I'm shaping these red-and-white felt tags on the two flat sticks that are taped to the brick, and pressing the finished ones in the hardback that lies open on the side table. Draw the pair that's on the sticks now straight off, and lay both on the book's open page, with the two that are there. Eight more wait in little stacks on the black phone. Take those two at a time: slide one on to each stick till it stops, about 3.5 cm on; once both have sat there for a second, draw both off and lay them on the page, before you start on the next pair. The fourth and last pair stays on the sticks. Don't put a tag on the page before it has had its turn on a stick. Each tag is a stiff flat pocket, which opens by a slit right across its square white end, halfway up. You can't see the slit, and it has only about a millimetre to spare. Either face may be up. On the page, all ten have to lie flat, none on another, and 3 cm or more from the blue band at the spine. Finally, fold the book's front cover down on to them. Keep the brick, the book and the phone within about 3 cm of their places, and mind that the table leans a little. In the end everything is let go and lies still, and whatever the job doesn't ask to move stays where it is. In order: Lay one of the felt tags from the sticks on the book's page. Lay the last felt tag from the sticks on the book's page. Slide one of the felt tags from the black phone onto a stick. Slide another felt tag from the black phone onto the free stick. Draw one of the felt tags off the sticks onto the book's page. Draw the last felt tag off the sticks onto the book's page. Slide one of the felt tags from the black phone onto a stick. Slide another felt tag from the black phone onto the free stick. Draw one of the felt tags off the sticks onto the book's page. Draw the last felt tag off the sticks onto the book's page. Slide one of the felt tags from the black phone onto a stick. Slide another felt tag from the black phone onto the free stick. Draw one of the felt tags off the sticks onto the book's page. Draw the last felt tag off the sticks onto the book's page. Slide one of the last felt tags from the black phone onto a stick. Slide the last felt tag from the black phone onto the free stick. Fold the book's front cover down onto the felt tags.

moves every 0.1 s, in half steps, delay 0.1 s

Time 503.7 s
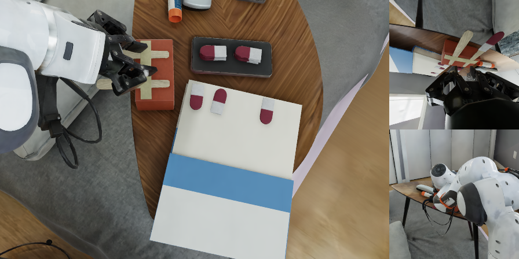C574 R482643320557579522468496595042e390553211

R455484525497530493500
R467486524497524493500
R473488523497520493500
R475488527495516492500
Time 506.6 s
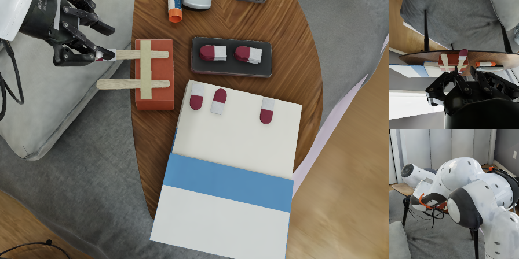C574 R470640326563578504495499600042e386555217

R498500496
R498502496
R498504496
R498504496
R497502498
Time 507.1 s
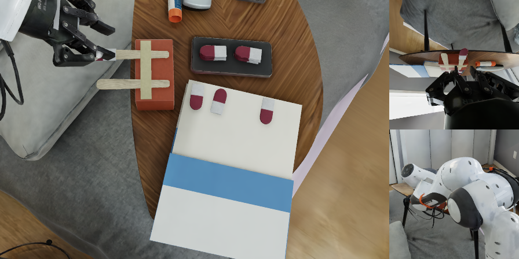C574 R470640325563578504495499600042e386555217

R498502499
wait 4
R499512502
R499522502
R498528503
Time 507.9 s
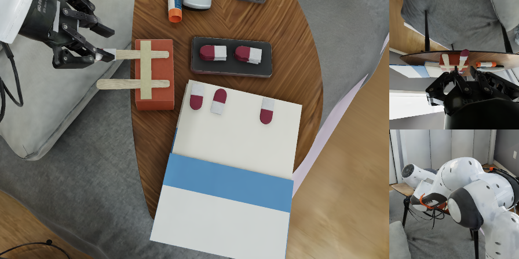C574 R470641324562578504495499600042e386554216

R498530506501502498500
R501528510
R501528513
R500528514
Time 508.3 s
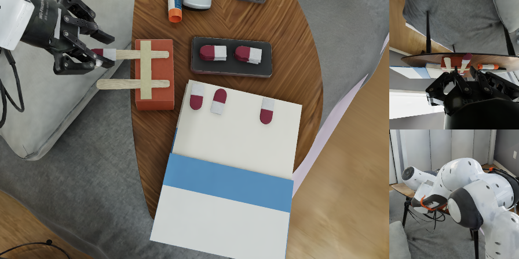C574 R470644323563578503495501600042e386554217

R501526517
R501526517
R501520517
R502516516
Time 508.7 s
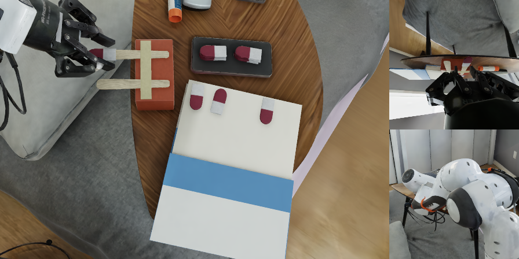C574 R469646323563578503495501600042e386555217

R502512516
R502508516
R502508516
R502508516
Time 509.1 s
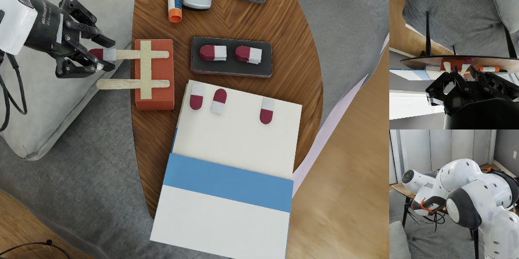C574 R469647323563578503495500600042e386555218

R503508514
R505506510
R505502508
R506498506
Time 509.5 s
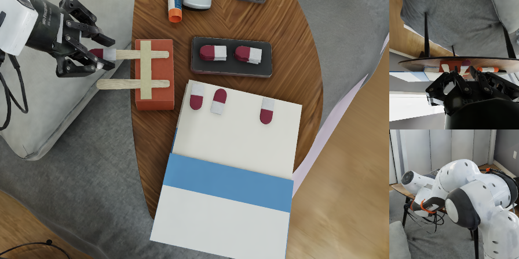C574 R469649324563578504495499600042e386555219

R506494506
R504494505
R503496502
hold
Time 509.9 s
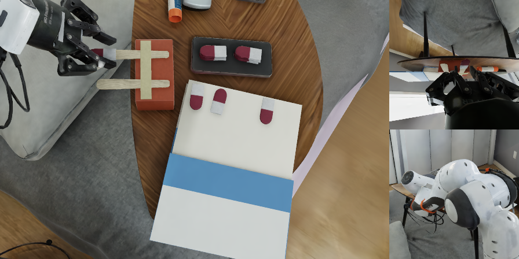C574 R470648325563578504496499600042e387556219

hold
hold
R498500499499500502460
R498500499499500502460
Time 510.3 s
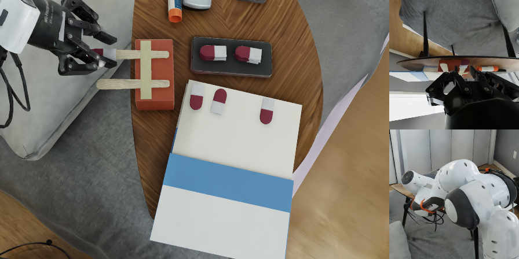C574 R470648325563578504496499600041e387556219

R498500499499500502461
R499500497499500502472
R499500497499500502476
R499500497499500502476
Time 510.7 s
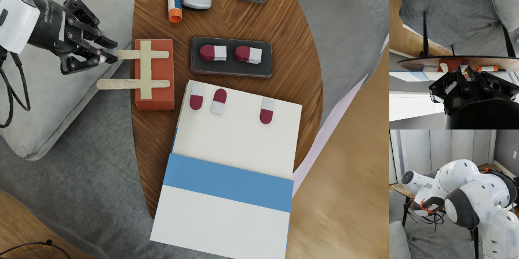C574 R470648325563577504496499600024e387556219

R499500497499500502476
hold
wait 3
R487500498
R475500498
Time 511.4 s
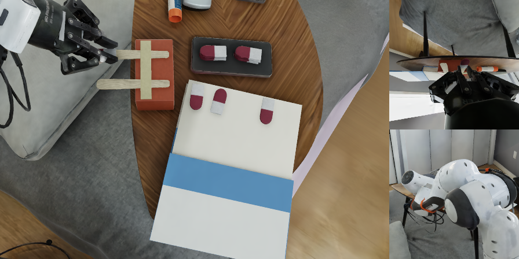C574 R470648325563578504495499600024e387556219

R464498496
R453498495
R447498494
R443498492
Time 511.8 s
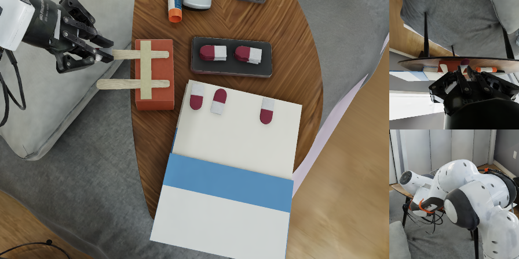C574 R467648326563578503495501600024e386556219

R441496492
R437494490
R446474491504494501490
R455456492506490502490
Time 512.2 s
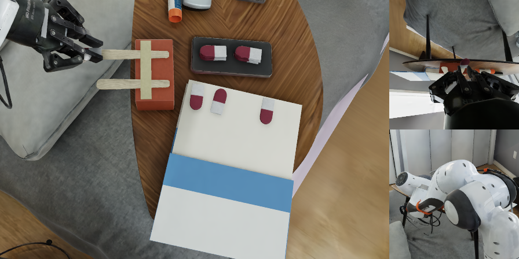C574 R462648326563578502495501600024e385555218

R498452482506482502490
R539456470504474501490
R556470465504470501490
R575490463504466501490
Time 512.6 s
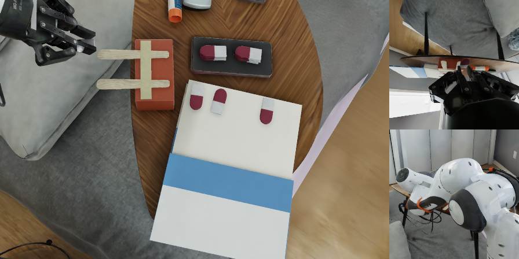C574 R463641326563578508487500599024e385553214

R575502466504464501490
R576510468504462501490
R549510477504470501490
R548510479504470501490
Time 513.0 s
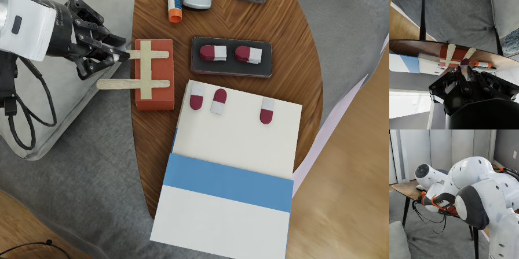C574 R478640322561577518472499596024e388553210

R550510482505466503490
R553512485505464503490
R568512480506460502490
R571514482504458501490
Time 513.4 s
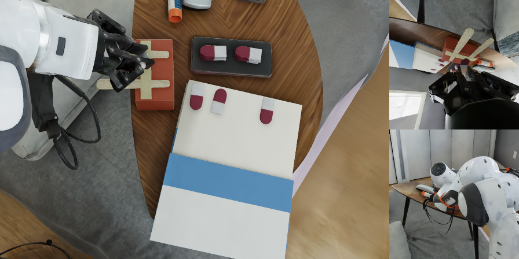C574 R487640319556578528457498590024e390553209

R551514488504466501490
R536512492504474498490
R530510498504472498490
R523508501504474498490
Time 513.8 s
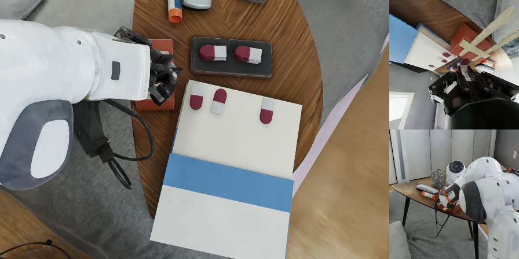C574 R498641316551578537443497582024e394554211

R537508495504470498490
R538506494504474498490
R534502496505480496490
R547500497503476495490
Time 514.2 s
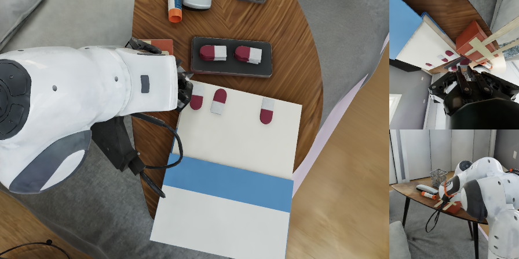C574 R502642314544578545433496574024e397555211

R542498501503478495490
R562500497505468496490
R549502498503476499490
R562502497503468499490
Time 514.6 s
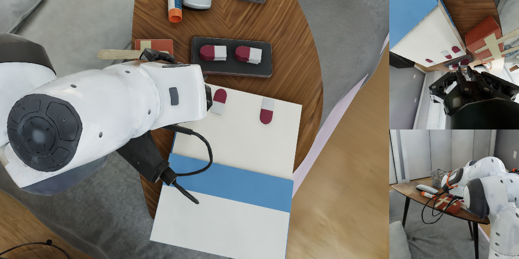C574 R508643313539576551424496565024e401556211

R573500495503460499490
R583500494503450499490
R591500493504450498490
R573500498506462499490
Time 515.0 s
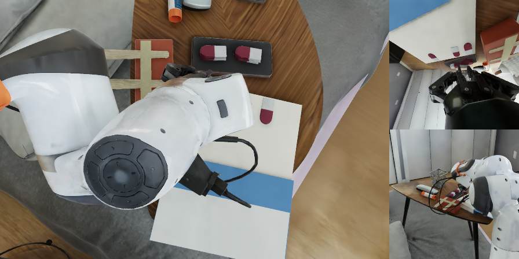C574 R517643311528577558412495548024e409559210

R564508504506468499490
R551514510504470501490
R544516510504472501490
R542514506504478501490
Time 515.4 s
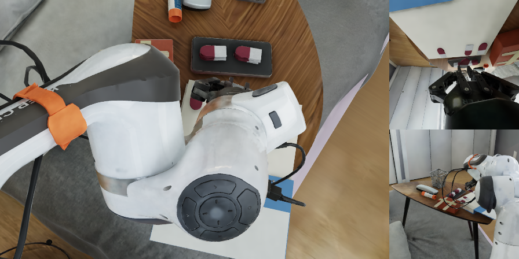C574 R526644309517576563405495531024e417563209

R533516505503486499490
R524518504503490499490
R516518505502494501490
R509520504
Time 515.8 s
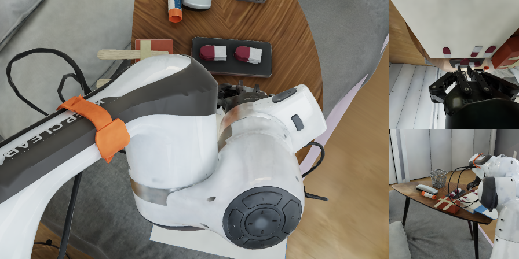C574 R530647309512575565403496523024e423567210

R509518501502498501490
R509518501502498501490
R508512498
R508508498
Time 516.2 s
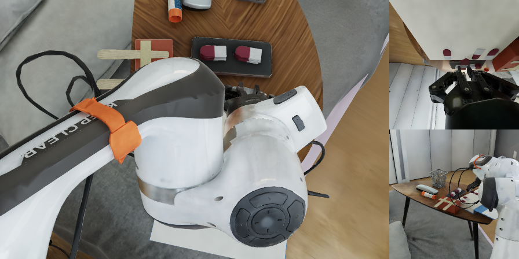C574 R530649309510575566402496520024e425569210

R506504499
R506500499
R506500499
R504500498
R504502498
